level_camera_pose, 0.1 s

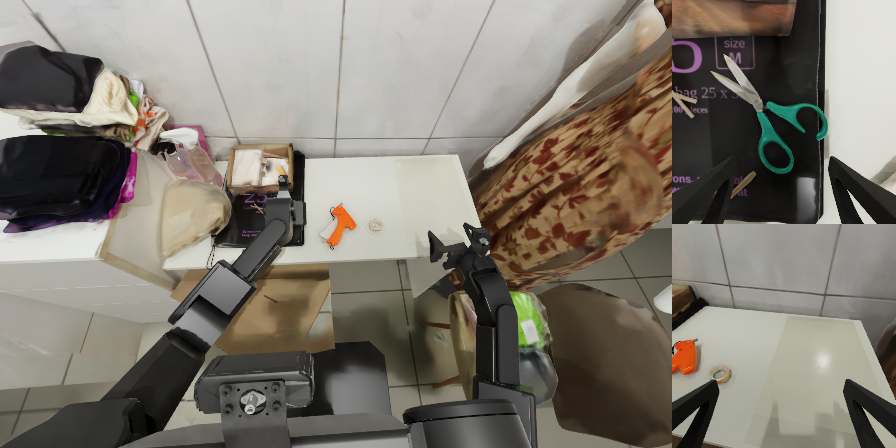R 311 648 311, -23 25 94, 97 0 24, 99. L -129 757 409, -2 92 39, 100 0 5, 71. Camera 816, 2 89 45, 100 -2 0
R578662328477525594597500524099 L468689352498592539600500505071

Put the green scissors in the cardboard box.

L467689353498592539600500506070
